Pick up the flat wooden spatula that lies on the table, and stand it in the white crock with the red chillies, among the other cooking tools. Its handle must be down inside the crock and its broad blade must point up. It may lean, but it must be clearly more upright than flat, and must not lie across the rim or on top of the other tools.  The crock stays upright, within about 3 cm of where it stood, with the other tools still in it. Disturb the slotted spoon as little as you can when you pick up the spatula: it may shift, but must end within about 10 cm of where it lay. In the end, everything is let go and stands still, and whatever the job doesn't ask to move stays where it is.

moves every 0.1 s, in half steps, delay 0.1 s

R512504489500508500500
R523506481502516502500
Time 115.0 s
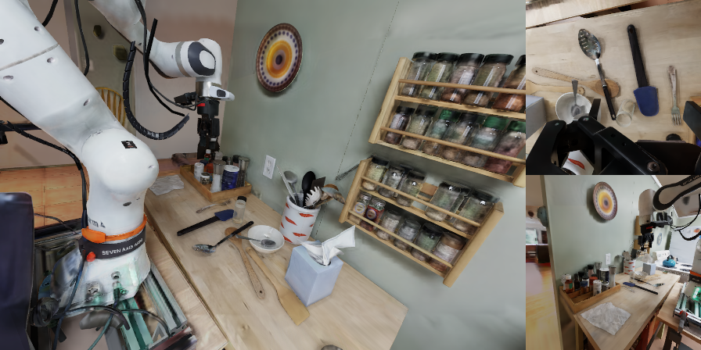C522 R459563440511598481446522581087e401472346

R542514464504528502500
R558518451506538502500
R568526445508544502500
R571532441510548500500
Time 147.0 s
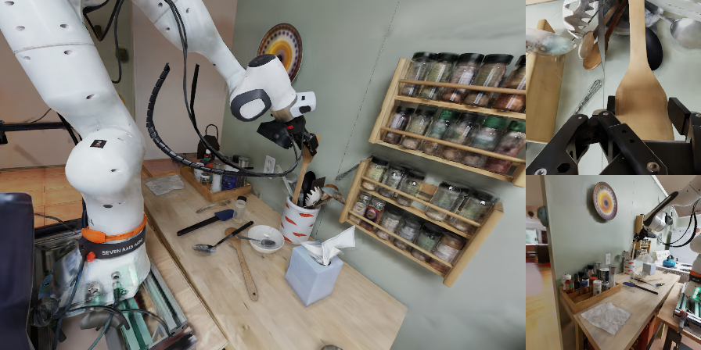C522 R550550437562568540448498585060e420467363

R504588490498500494490
R504588490498502494490
R502580490498502492490
R500586492496502492490
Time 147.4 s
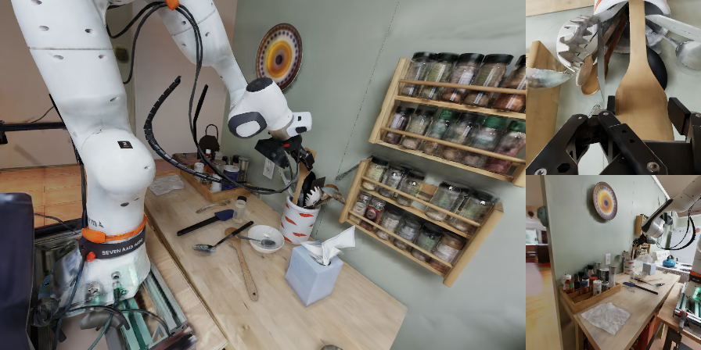C522 R551562436561568540448498585060e432467362

R496590494498502492490
R494568498500502494490
R492556500504502494490
R492546502506502494490
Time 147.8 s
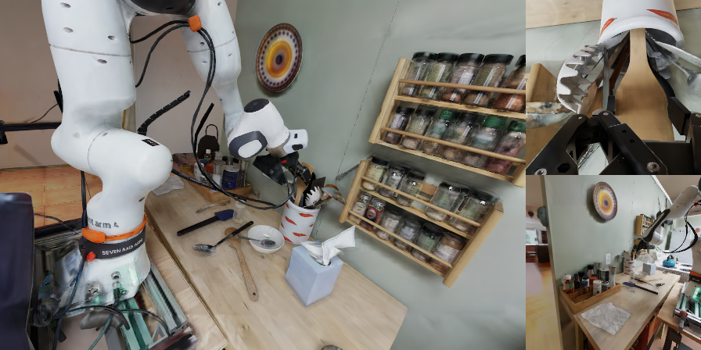C522 R552575435562569537447501585060e443468366

R490538504506502496490
R490534504506502496490
R488520507506502496514
R490510506506500496514
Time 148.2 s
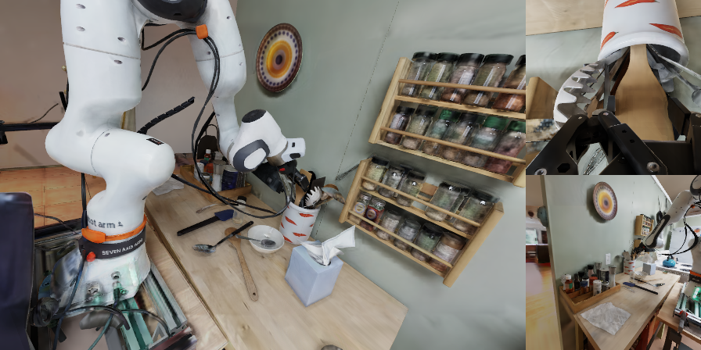C522 R552580435563569537448502585062e445469371

R488502507506500496514
R488496507506500496508
R488494509506500498500
R488494509506500498500
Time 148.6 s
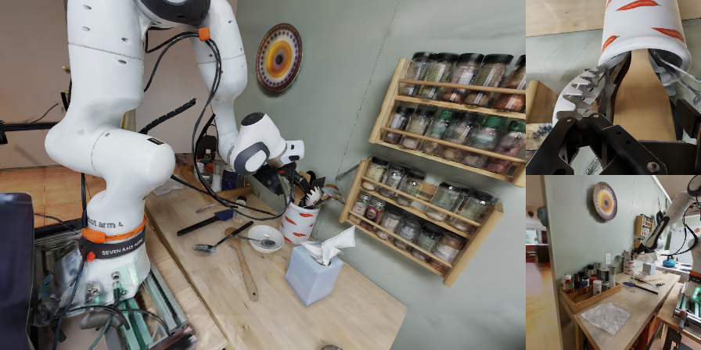C522 R552580435564568537448502585073e446469373

R488496505506500498500
R488500503
R490502500
R494502500
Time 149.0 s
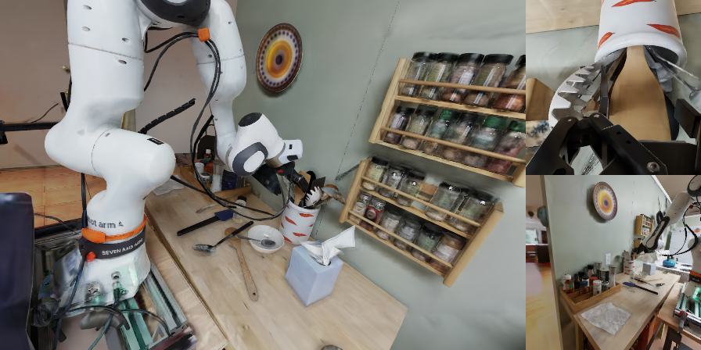C522 R550580436564566538448501586073e445469373

hold
R490486494
R479474487
R463450480
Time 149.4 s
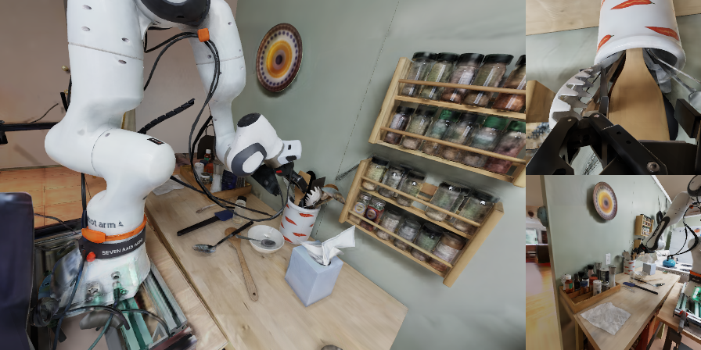C522 R550580435565566537450501586073e444469371

R449432476
R441408473500494504506
R439388469502490504506
R441368469502490504513e307498428
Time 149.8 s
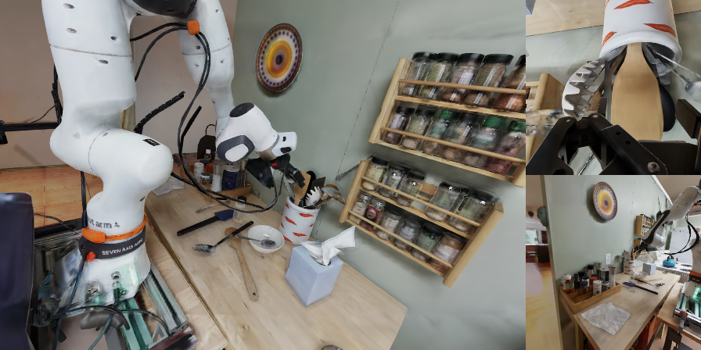C522 R545571432566566535452501588080e436467363

R445354470502488502508e260516470
R457386472500490500506e297520493
R465422474496492500500e340520507
R473452483494494498500e392518511
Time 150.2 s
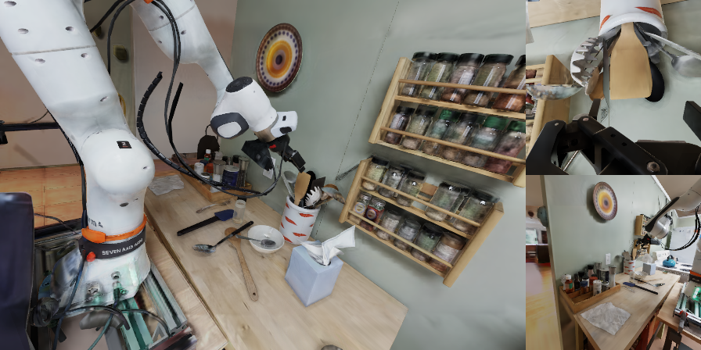C522 R540556429565566538450498587088e418467357

R480480491494494500500
R484500495496494502500
R488506497498496504500
R490504500
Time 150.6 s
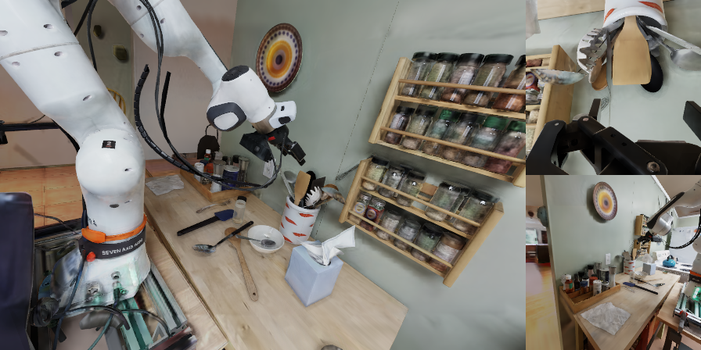C522 R539553428566565538450501586088e409468358

R492502502
R492498500
R494496500
R496496498
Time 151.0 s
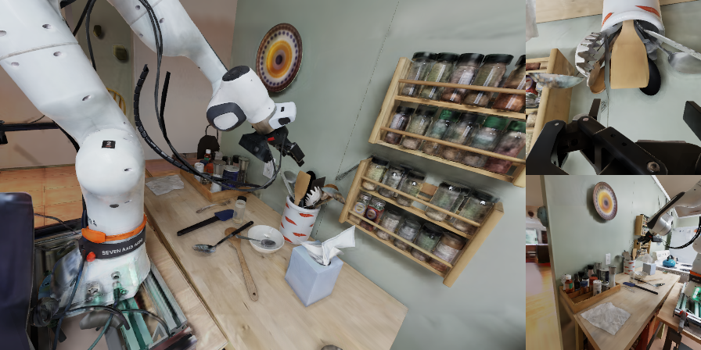C522 R538553428564566539449500586088e409469357

hold
hold
hold
hold
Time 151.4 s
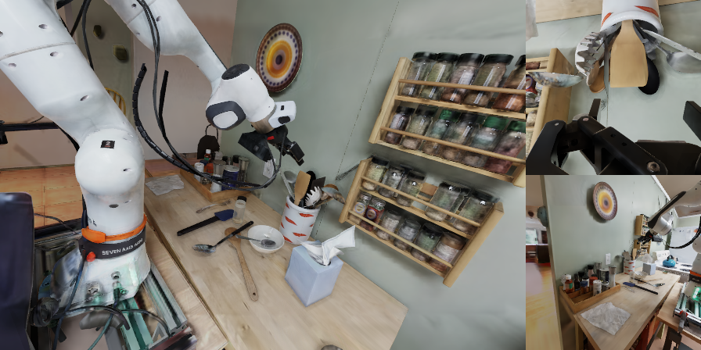C522 R537553428564566539448500586088e407469357

hold
hold
hold
hold
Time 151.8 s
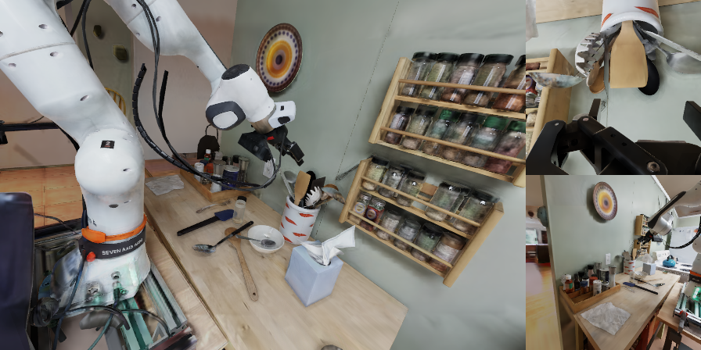C522 R537553428564566539448500586088e407469357

hold
hold
hold
hold
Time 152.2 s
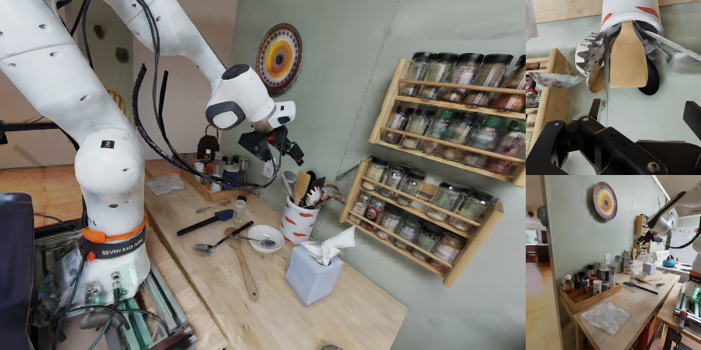C522 R537553428564566539448500585088e407469357

hold
hold
hold
hold
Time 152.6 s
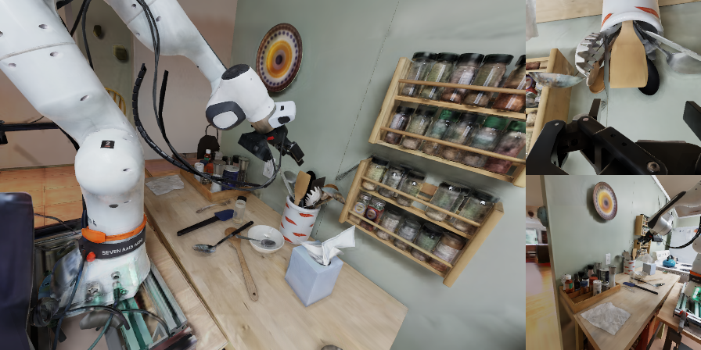C522 R537553428564566539448500585088e407469357

done
